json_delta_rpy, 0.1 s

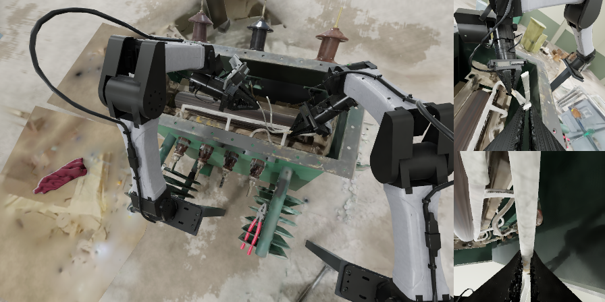R 354 10 808, -50 60 -63, -83 -53 15, 10. L 356 132 927, -10 -97 -22, -90 0 44, 7. Camera 79 27 1461, 22 24 -94, 33 -93 -16

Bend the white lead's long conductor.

{"right": {"grip": 0.00}, "left": {"position": {"x": 0.2, "y": -2.1, "z": 2.2}, "rotation": {"roll": -0.3, "pitch": -0.1, "yaw": 0.0}, "grip": 0.21}}
